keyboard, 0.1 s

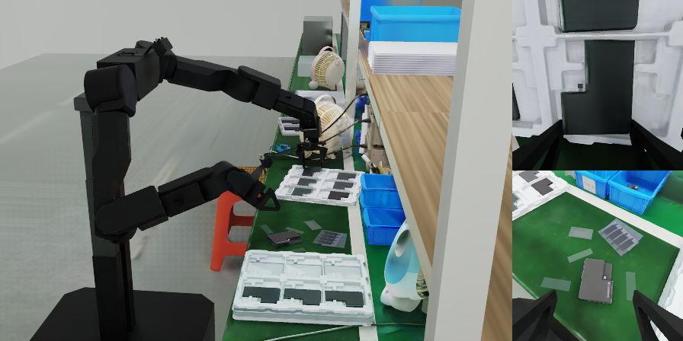R 38 672 1576, 67 64 37, 49 -1 -87, 77. L 217 778 2183, 8 98 -20, -96 13 26, 65. Camera 805, 0 34 94, 100 0 0

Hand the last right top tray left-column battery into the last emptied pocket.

R> z2 L> a1 f2 s3 z15
